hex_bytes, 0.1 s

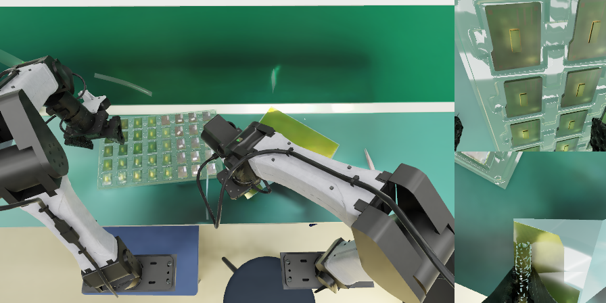R 40 670 175, -1 100 1, 83 0 56, 8. L -323 698 297, 22 96 -16, 98 -21 5, 94. Camera 722, 1 93 36, 100 -1 0

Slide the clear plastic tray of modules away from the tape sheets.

7FF85175A8007FE7F9FFF800800800800800800000
